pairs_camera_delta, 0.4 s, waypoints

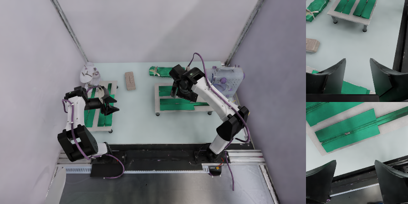R 170 -21 863, 17 13 98, 94 27 -20, 86. L -210 16 864, 88 -11 45, 35 79 -49, 54. Camera 958, -2 -51 -86

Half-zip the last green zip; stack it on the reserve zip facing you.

done
